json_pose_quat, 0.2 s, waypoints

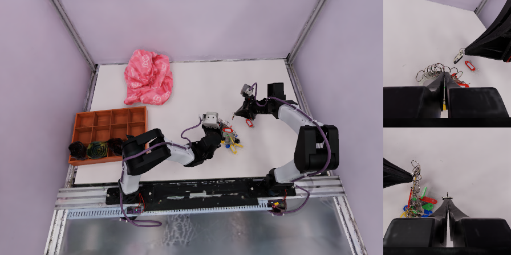R 330 -185 110, 34 81 -48, 91 -41 -6, 3. L 278 -101 107, 92 -37 -14, -30 -88 36, 2. Camera -177 47 947, 47 -2 -89, -5 -100 0
{"right": {"position": [0.330, -0.185, 0.110], "rotation": [0.296, -0.731, -0.453, -0.415], "gripper": 0.003}, "left": {"position": [0.278, -0.101, 0.107], "rotation": [0.241, 0.756, -0.007, 0.609], "gripper": 0.002}}

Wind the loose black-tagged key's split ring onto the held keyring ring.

{"right": {"position": [0.331, -0.152, 0.121], "rotation": [0.323, -0.688, -0.463, -0.455], "gripper": 0.000}, "left": {"gripper": 0.000}}
